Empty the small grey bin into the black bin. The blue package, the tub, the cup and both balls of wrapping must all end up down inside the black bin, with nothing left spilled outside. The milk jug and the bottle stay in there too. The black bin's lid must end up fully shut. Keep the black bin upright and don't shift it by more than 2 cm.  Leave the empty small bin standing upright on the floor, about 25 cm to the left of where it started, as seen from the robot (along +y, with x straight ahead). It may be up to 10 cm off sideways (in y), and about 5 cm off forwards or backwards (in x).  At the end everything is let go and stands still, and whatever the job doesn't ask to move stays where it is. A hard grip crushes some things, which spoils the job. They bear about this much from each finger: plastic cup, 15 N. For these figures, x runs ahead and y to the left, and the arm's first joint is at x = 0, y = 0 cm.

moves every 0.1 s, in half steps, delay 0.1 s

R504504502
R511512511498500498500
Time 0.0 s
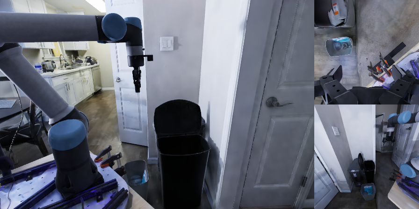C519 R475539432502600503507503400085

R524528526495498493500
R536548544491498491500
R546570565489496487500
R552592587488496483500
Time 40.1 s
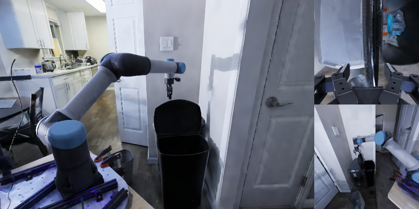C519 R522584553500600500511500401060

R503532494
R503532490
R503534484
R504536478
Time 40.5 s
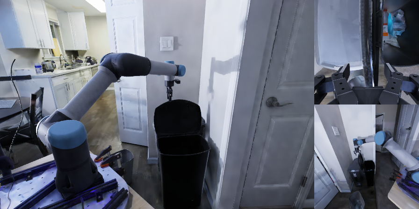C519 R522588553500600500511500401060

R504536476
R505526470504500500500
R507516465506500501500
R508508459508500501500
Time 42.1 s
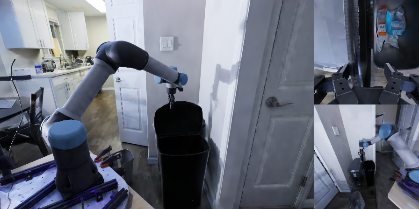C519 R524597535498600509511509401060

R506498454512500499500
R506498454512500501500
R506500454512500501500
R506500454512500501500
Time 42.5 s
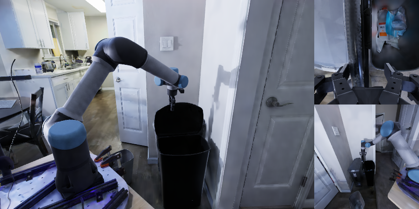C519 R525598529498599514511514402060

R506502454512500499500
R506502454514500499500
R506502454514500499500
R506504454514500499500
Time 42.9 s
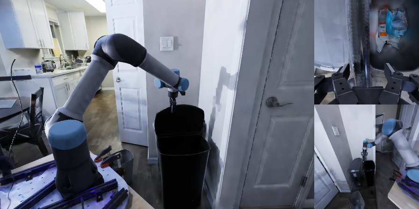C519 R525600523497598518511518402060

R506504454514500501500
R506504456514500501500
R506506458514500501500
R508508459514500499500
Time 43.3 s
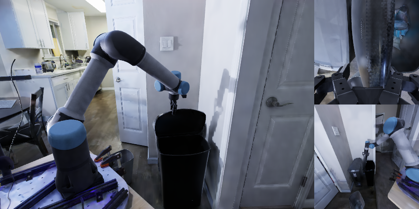C519 R526602518496597523511523403060

R508508459516500499500
R508508459516500499500
R506510460516500499506
R506512460516500499506
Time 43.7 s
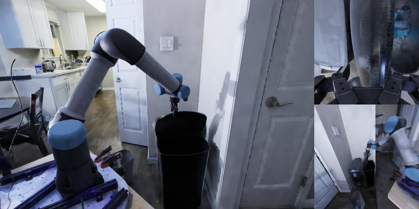C519 R526604513496596529511529405060

R506514460516500501506
R506514460516500501505
R506516460516500501500
R506516460516500499500
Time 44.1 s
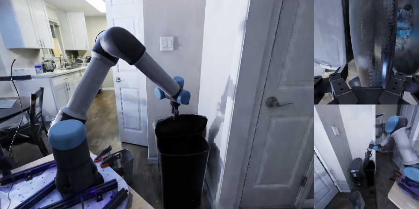C519 R527607508495594534510535407066

R506518462516500499500
R506518462516500499500
R505518464516500499500
R507520465516500499500
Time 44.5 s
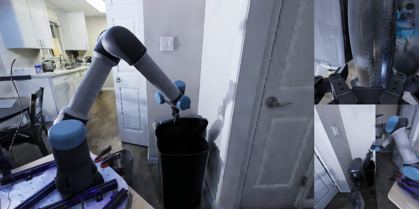C519 R527610503495591540510540409066

R507520465516500501500
R505524466516500501500
R505526466516500501505
R505530466516500501505
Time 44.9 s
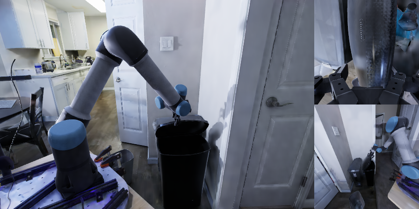C519 R528612499494589546510546412066

R503532466516500501505
R503532466516500501505
R503534468516500501500
R503534468516500501500
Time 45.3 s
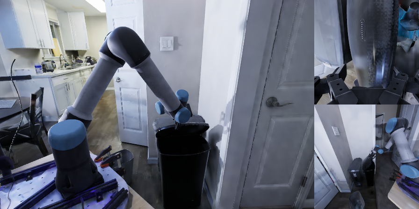C519 R529616494494585552510552415071

R503536468516500501500
R503536470516500501500
R503536470516500501500
R503536472516500501500
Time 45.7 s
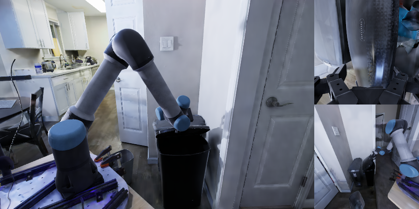C519 R529621491493582557509557419071

R503538472516500501500
R503538472516500501500
R504538474516500501506
R504540474516500501506
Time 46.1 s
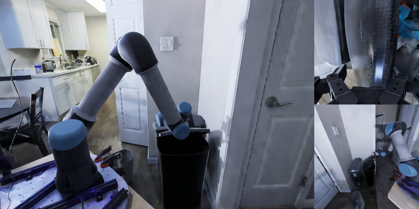C519 R529625487493578562509562422071

R502540476516500501506
R502540476516500501506
R502540478514500501500
R502542478514500501500
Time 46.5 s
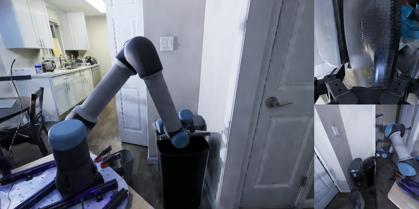C519 R530630484492574567508567426077

R502542480512500501500
R502542480512500501500
R502542482512500501500
R502542482510500501500
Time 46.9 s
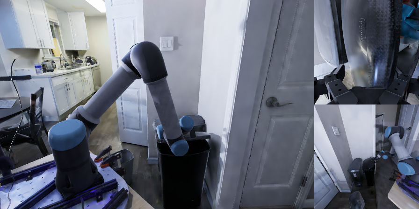C519 R530635482492570570508571430077

R502544482510500501500
R502544482510500501500
R502544482508500501500
R501544484508500501500
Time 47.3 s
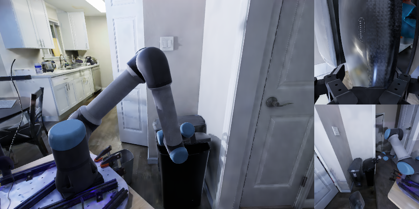C519 R530641479491568573508574433077

R503544484508500501500
R503544484508500501500
R506544482
R506542480
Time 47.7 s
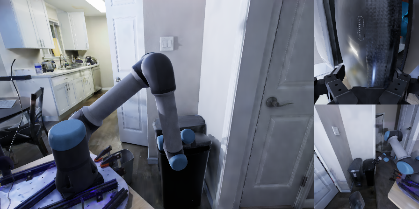C519 R530646477491565575507576435077

R506542480
R506540478
R506536474
R507532469
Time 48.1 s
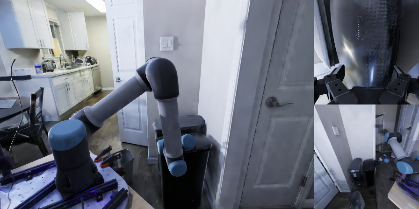C519 R530652475491564576507577436077

R507530465
R507526465
R508518463500500498505
R505510464500500498505
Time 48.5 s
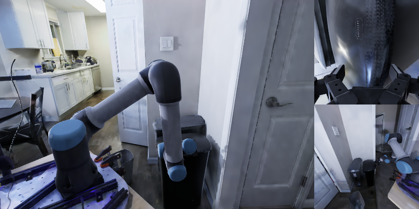C519 R531655471491564576507577436077

R505502464500500500505
R505498466500500500505
R505496468
R505494472
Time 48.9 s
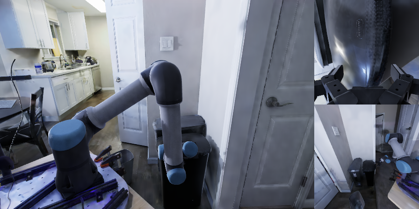C519 R531657467491564576507577436082

R507484472
R507474472
R507466471
R507460469
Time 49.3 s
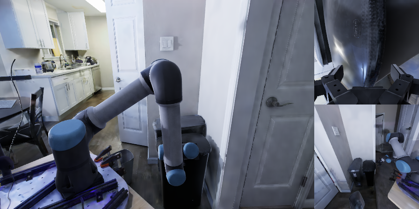C519 R532656463491564576507577436082

R507464472
R506472478
R505480486
R505486492
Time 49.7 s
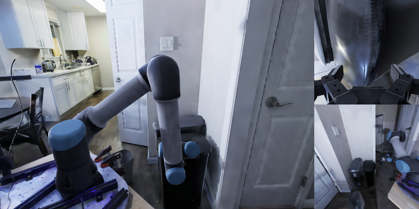C519 R532652460491564576507577436082

R506490497
R506492499
R504494498
R504496498
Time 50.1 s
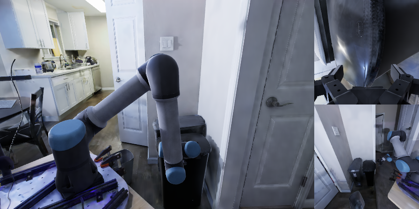C519 R532651460491564576507577436082

hold
hold
hold
hold
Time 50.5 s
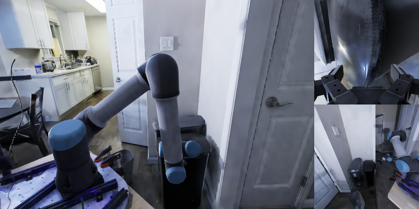C519 R533651459491564576507577436082

hold
hold
hold
hold
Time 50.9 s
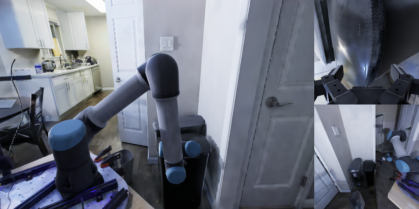C519 R533650459491564576507577436082

hold
hold
hold
hold
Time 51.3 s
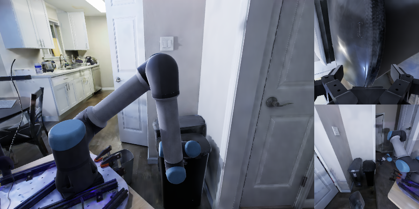C519 R533650459491564576507577436082

hold
hold
hold
hold
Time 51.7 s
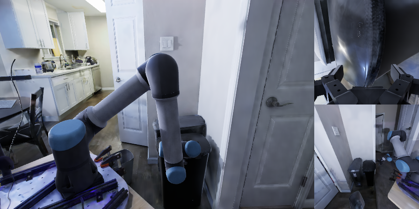C519 R533650459491564576508577436082

done
